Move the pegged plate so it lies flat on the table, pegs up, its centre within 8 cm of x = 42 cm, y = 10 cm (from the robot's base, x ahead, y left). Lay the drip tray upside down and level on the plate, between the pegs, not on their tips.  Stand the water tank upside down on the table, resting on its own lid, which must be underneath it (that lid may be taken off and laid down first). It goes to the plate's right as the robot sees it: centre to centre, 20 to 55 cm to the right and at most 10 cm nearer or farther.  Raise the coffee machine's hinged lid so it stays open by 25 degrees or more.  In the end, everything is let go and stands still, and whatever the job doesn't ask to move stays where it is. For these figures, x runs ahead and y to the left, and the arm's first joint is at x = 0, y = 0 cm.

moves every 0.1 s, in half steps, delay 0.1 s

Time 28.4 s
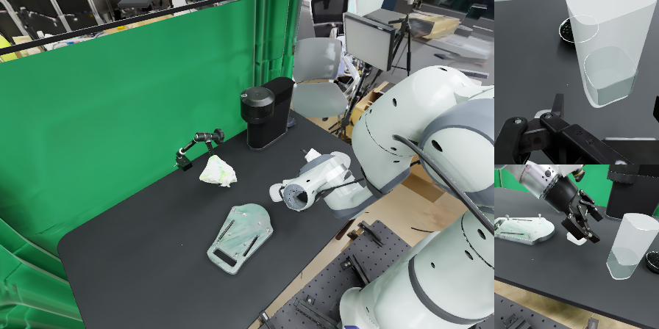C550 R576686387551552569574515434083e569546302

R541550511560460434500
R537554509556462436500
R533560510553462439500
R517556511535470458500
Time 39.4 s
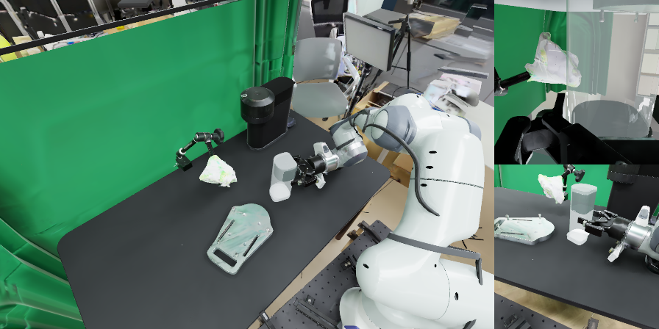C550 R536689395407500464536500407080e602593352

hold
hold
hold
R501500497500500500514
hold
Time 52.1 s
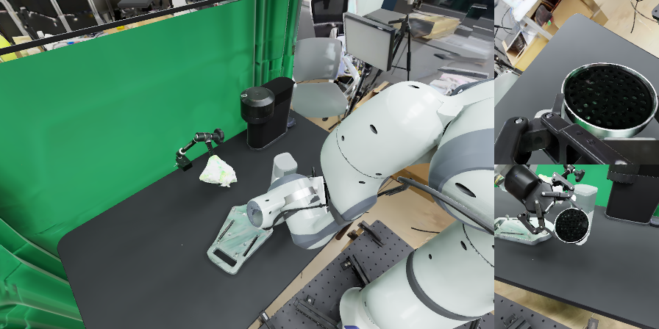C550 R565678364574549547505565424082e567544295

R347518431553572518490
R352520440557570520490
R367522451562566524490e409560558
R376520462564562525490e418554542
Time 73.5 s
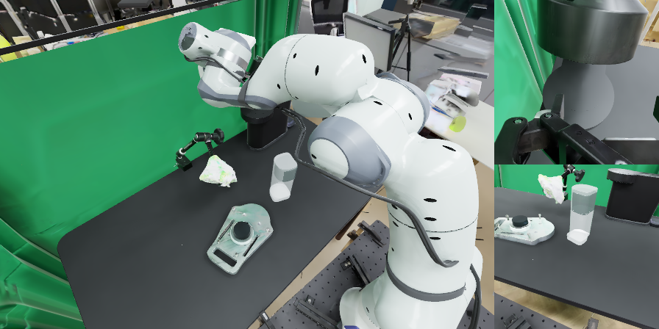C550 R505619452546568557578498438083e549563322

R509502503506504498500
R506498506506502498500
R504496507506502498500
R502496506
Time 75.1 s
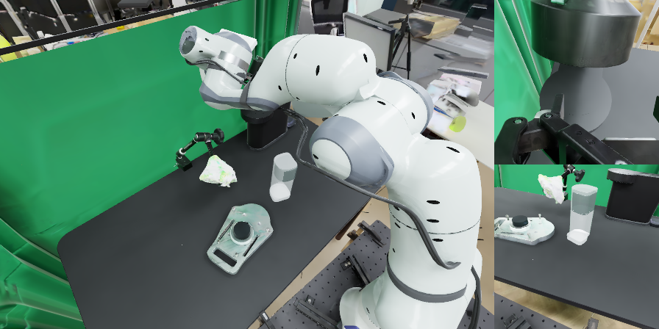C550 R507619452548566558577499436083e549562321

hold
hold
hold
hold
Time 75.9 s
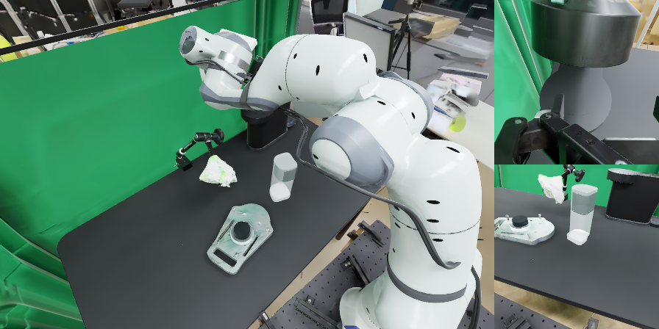C550 R507619452548566558577499436083e549562321

done
